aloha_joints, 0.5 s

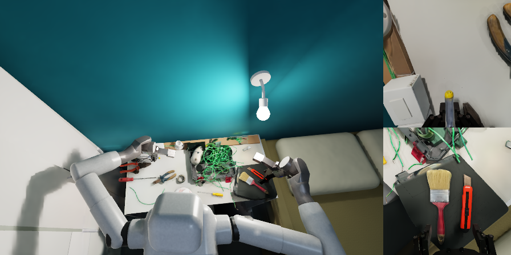R joints 61 110 -71 -110 28 35 69, 257 -469 161, 6 18 -98, 77 -64 -7, 69. L joints -101 36 126 -95 -32 37 -48, 437 180 59, 7 -1 -100, -99 15 -7, 12. Camera 8 -46 1265, 47 -2 -88, -4 -100 0
[-1.762, 0.634, 2.198, -1.653, -0.560, 0.647, -0.835, 0.18, 1.057, 1.926, -1.247, -1.921, 0.497, 0.607, 1.207, 0.98]

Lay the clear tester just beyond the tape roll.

[-1.713, 0.434, 2.120, -1.707, -0.526, 0.692, -0.836, 0.00, 1.057, 1.926, -1.247, -1.921, 0.497, 0.607, 1.207, 1.00]
